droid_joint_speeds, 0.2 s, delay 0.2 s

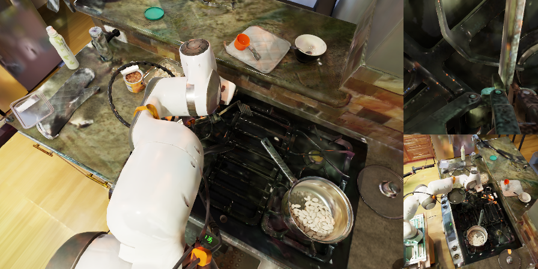R joints 20 38 -2 -78 -12 121 64, 729 206 302, 15 -14 -98, 65 76 -1, 7. Camera 319 41 987, 42 21 -88, 49 -87 3

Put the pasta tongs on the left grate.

[0.00, -0.01, 0.00, -0.01, 0.00, 0.00, 0.00, 1.00]
